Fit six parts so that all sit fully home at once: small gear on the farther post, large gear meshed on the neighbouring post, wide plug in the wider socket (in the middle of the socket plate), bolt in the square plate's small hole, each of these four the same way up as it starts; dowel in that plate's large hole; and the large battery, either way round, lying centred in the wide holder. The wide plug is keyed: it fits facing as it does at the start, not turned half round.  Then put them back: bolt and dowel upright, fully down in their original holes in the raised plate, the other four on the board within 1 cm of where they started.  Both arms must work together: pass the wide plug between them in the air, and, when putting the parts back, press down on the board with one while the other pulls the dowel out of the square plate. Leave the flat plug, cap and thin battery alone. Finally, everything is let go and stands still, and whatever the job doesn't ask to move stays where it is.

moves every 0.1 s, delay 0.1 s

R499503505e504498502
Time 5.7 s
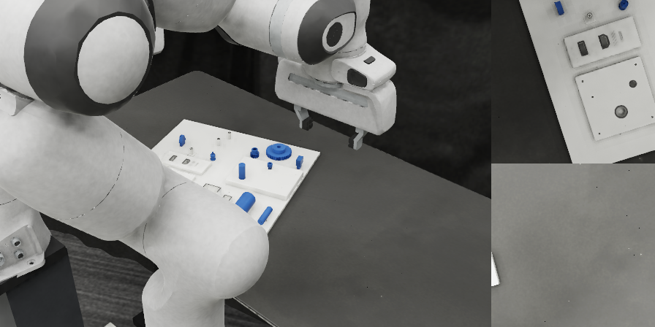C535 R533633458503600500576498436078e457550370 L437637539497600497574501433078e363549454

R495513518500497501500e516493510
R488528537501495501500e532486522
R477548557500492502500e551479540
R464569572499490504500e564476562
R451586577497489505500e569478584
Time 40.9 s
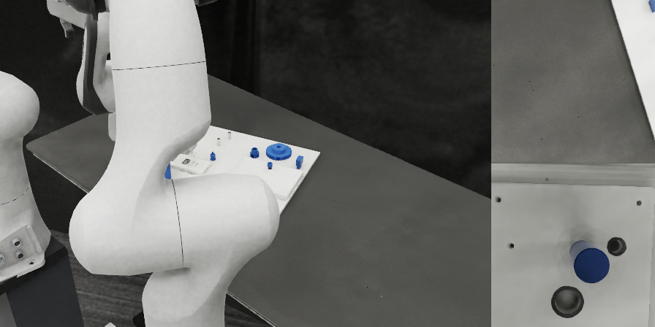C535 R450691524504599489591492460000e467560445 L409638564496600497574501433078e367547460

hold
R499499501500501500536
R499499501500500501536
R499499501500500501528
R500499501500500501506
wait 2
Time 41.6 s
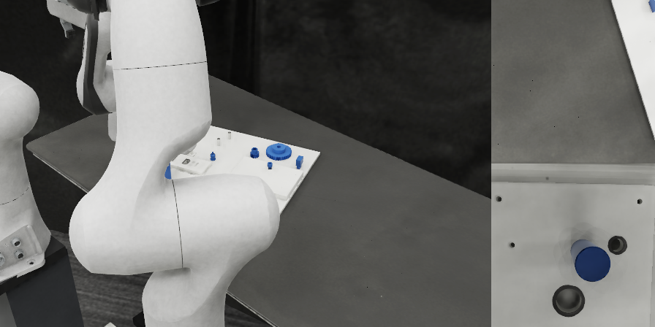C535 R450691524504599489591492459036e467560445 L409638564496600497574501433078e367547460

hold
R504499509504500501500
R509499517507500502500
R514501523509500503500
R518504525509500503500
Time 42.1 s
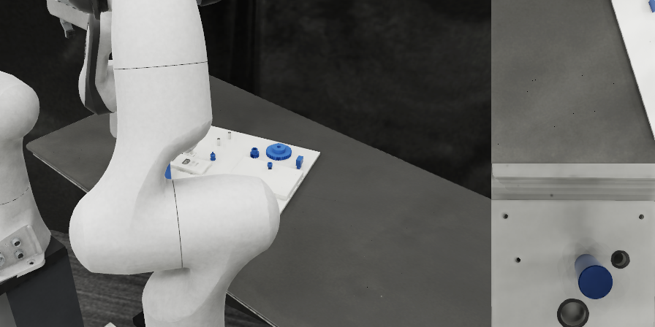C535 R451690527502600493591495458036e468560445 L409638564496600497574501433078e367547460

R514512518506499502500
R508520511503499501500
R502526505
R499529503
R499523504
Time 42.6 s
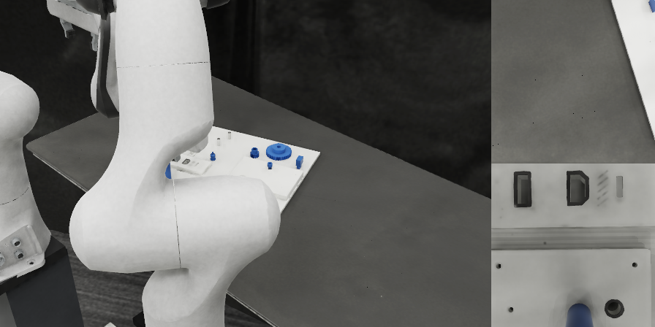C535 R455693531501600500590499457036e470562448 L409638564496600497574501433078e367547460

R499521504
R499518505
R499517506
R499515506
R499515506
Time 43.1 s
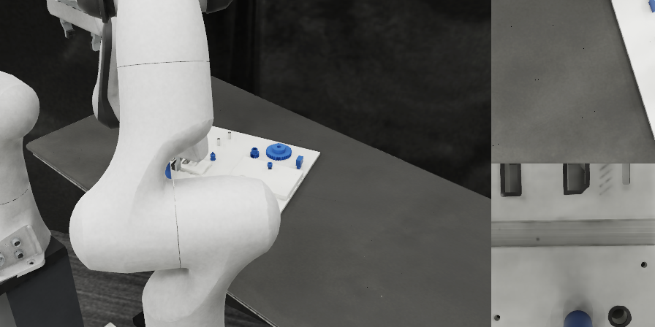C535 R455697531501600500590499457036e469565450 L409638564496600497574501433078e367547460

R499516506
R499517505
R499516505
R499513505
R499510505
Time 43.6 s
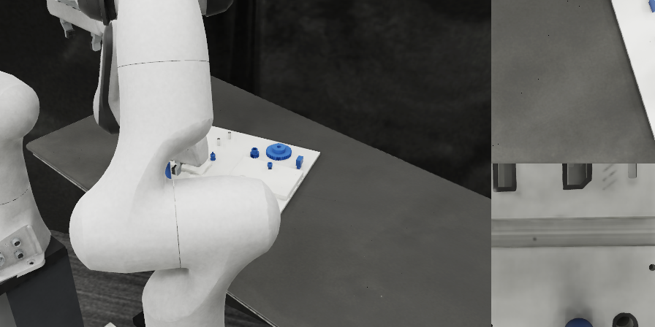C535 R455701531501600500590499457036e469566452 L409638564496600497574501433078e367547460

R499508506
R500507505
R500507505
R500506503
R500504502
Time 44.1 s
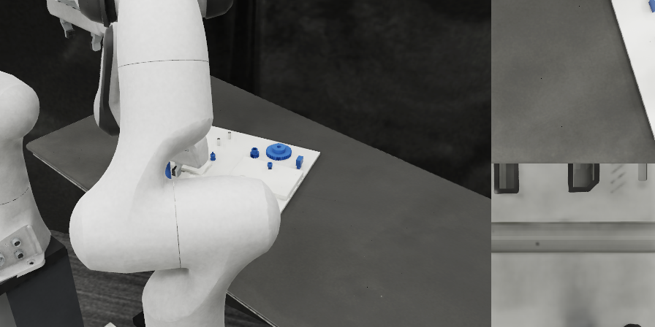C535 R455702532501600500591500458036e469568453 L409638564496600497574501433078e367547460

hold
hold
R501498499
R500498499
R500498499
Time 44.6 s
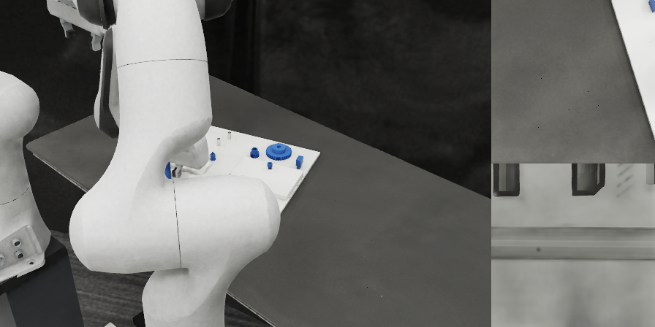C535 R455703532501600500591499459036e468569454 L409638564496600497574501433078e367547460

R500498499
R500498499
R500498499
R500498499
R500498499
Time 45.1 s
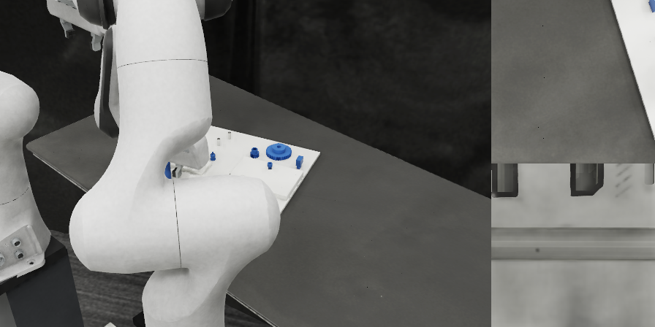C535 R455703532501600500591499458036e468569454 L409638564496600497574501433078e367547460

R500498499
R500498499
R500498499
R500498498
R500498498
R500499498
R500500497
R500500497
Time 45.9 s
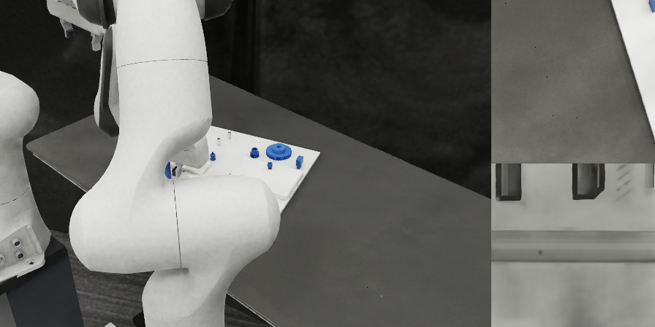C535 R455703533501600500591500458036e468568454 L409638564496600497574501433078e367547460

R500500497
R500500498500500500463
R500500498500500500463
R500499499500500500480
R500500499500500500485
R500500500500500500485
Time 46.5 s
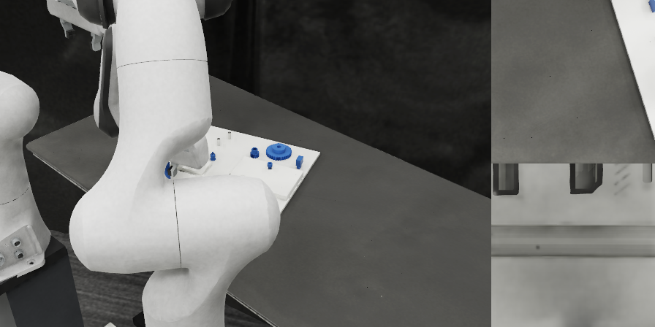C535 R455703532501600500591499458015e468568454 L409638564496600497574501433078e367547460

R500500500500500500485
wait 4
R500491501
R500482501
R500470500
R500461498
R496466492497500500490
R493475488494500499490
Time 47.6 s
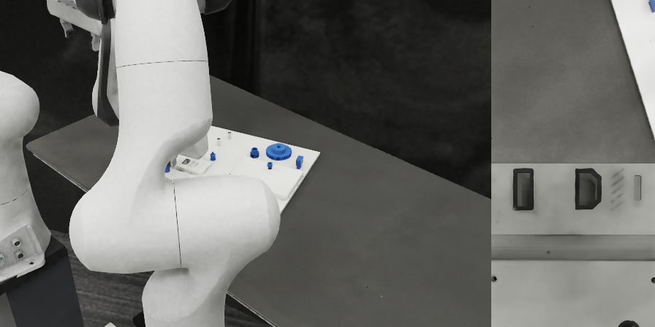C535 R455694533501600500591500458015e468564450 L409638564496600497574501433078e367547460

R491486486493500499490
R490494487493500499490
R492498490494501499490
R493499492495502499490
R493499493495502499490
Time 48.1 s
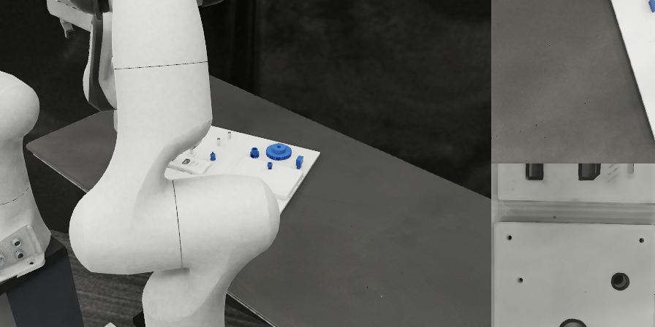C535 R452690528502600493592496460015e468561446 L409638564496600497574501433078e367547460

R493498494495502499490
R493497495496502499490
R494497498497503499490
R496498500498503499490
R497499502499503499490
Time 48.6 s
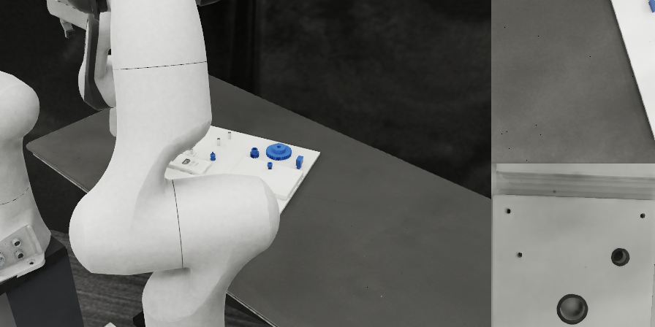C535 R450689526502599489592494461015e467560445 L409638564496600497574501433078e367547460

R498499503499503499490
R498499503499503499490
R498499503499503499490
R498499503
R499500503
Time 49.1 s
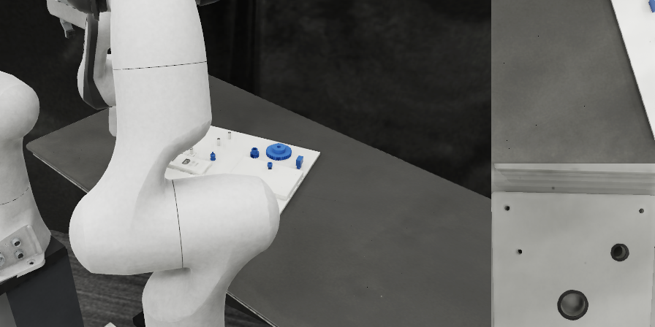C535 R449689525502599488591493459015e467560445 L409638564496600497574501433078e367547460

R500501503
R501502502
R502502502
R502503501
R502503501
R502503501
R501503501
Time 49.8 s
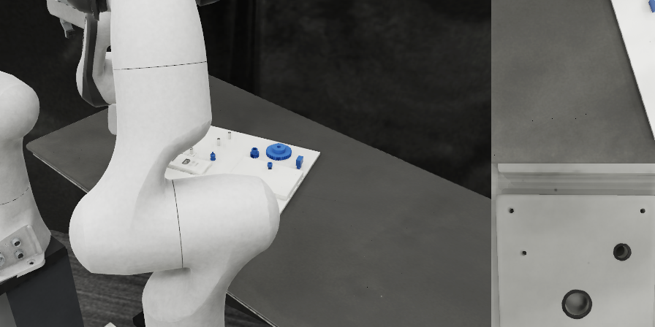C535 R449688526502599488591493458015e467560445 L409638564496600497574501433078e367547460

R501502501
R500502502
hold
hold
hold
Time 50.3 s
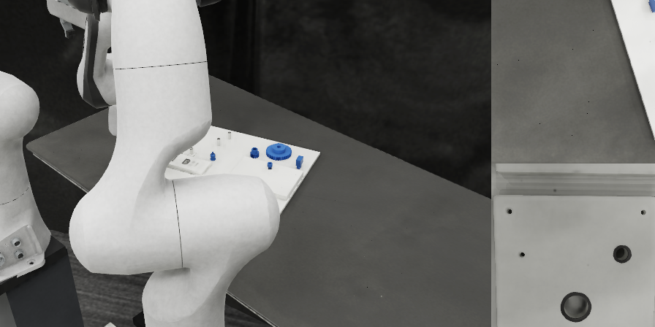C535 R449689526503599488591492459015e467561446 L409638564496600497574501433078e367547460

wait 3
R500505500
R500510500
R500515500
R500519501
R500520502
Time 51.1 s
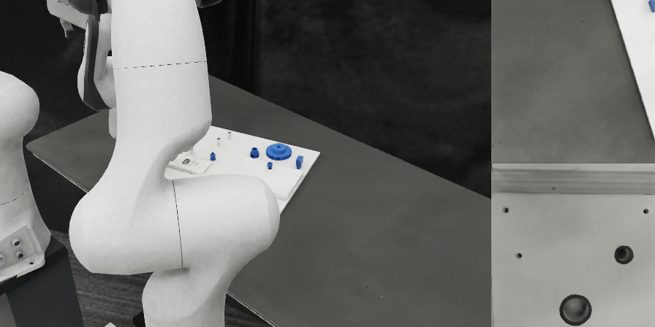C535 R449691526503599487591492459015e467562447 L409638564496600497574501433078e367547460

R500519502
R500516502
R500512502
R500510503
R500509503
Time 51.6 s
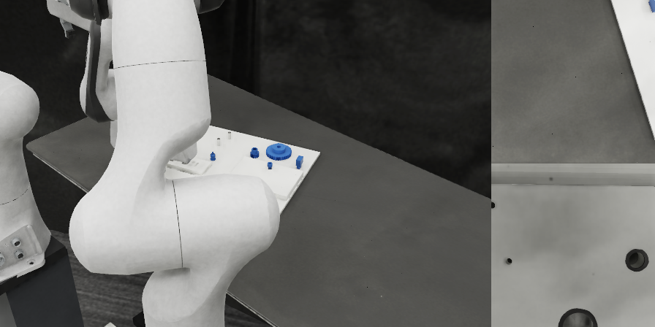C535 R449698526503599487591492459015e467565450 L409638564496600497574501433078e367547460

R500509503
R500509502
R500508502
R500507502
R500506502
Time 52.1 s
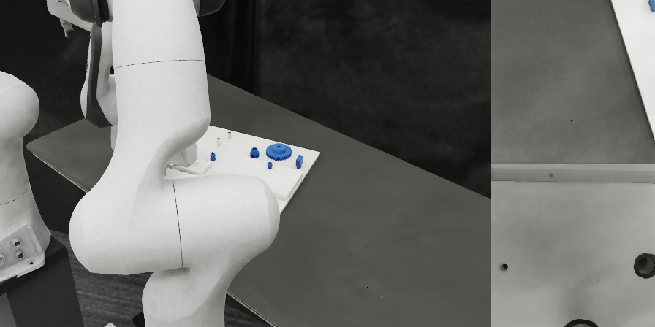C535 R449701526503599487591492459015e466567452 L409638564496600497574501433078e367547460

R500506502
R500506502
R500506502
R500506502
R501506502
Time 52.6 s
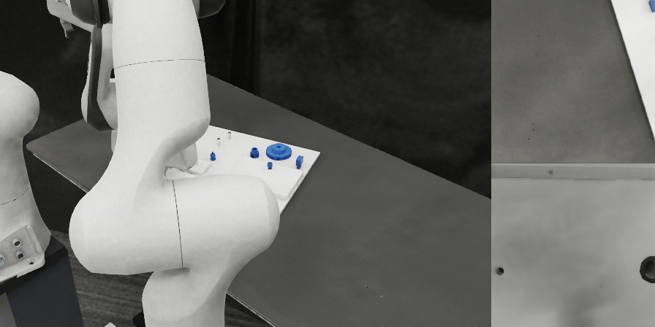C535 R449703526503599487591492459015e466568453 L409638564496600497574501433078e367547460

R501504502
R501503502
R500502501
R500501502
hold
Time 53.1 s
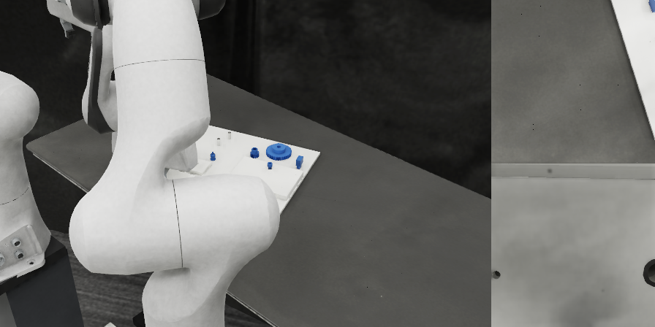C535 R449704526503599487591492459015e466568454 L409638564496600497574501433078e367547460

hold
R500502501
R500503501
R500503501
R500502501
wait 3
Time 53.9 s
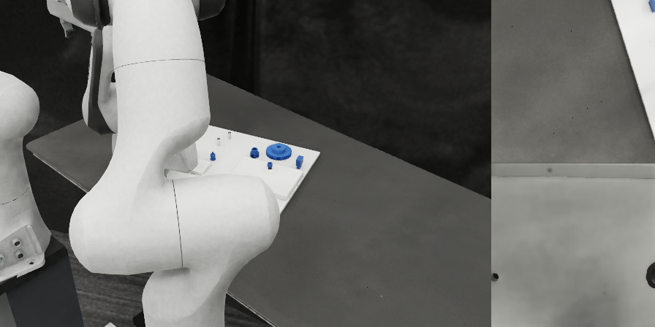C535 R449704526503599487591492459015e466569454 L409638564496600497574501433078e367547460

hold
R501502499508500501490
R501503497515500503490
R501502497514500502490
R501500497509500501490
R501499498503500500522
R501499498501500500522
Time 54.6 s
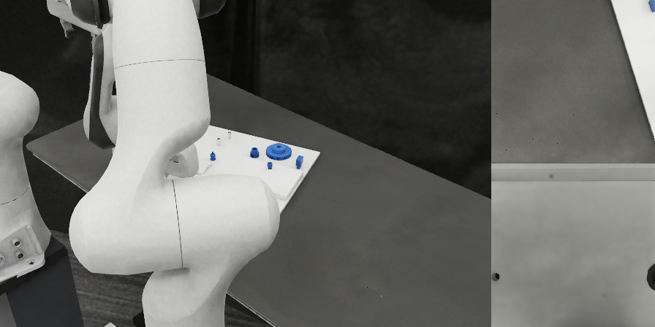C535 R450705526500600500591499458015e466568453 L409638564496600497574501433078e367547460

R501499498500500500521
R501500496
R501501495
R501501495
R501500495
